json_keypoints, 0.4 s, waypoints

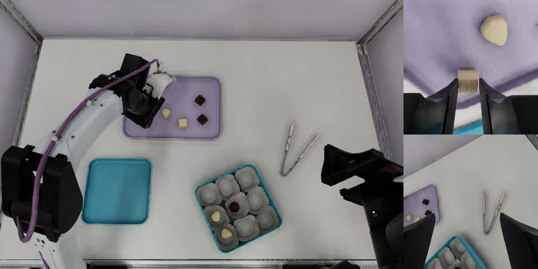R 254 -266 294, 93 -14 -33, -26 -90 -35, 86. L 433 178 30, 23 -15 -96, -59 -81 -1, 26. Camera 145 11 760, 32 0 -95, 0 -100 0
{"right": {"points": [142.3, -248.8, 334.1, 268.1, -218.4, 312.7, 240.3, -313.8, 275.9]}, "left": {"points": [406.2, 196.4, 145.6, 420.1, 159.8, 29.9, 446.7, 196.7, 30.4]}}

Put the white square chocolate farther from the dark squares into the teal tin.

{"right": {"points": [142.3, -248.8, 334.2, 268.2, -218.4, 312.9, 240.4, -313.9, 276.2]}, "left": {"points": [368.9, 174.6, 218.9, 404.3, 137.1, 109.6, 421.4, 158.6, 111.3]}}
